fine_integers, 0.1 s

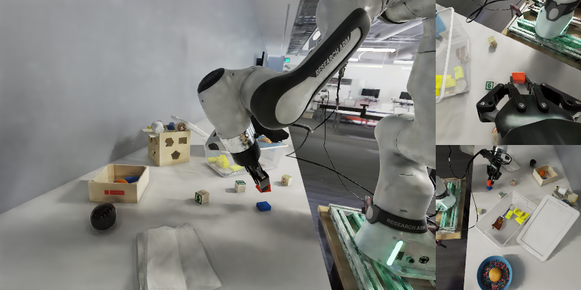R 363 39 79, -37 -43 -82, -59 79 -15, 34. Camera 357 616 358, 23 -93 -29, -96 -27 8
36268,3887,7880,7525,-24803,4372,3397

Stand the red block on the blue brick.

35605,4987,5853,7415,-24891,3843,11
